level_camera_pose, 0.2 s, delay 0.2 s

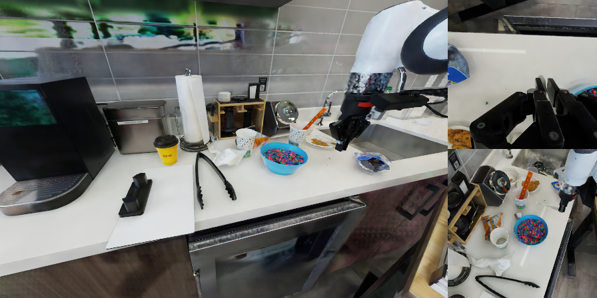R 382 238 438, 2 100 -3, -97 2 -26, 13. Camera 370, 0 49 87, 100 0 0
R595560359502600497403502474013

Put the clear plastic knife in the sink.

R629560379500600499400500491000
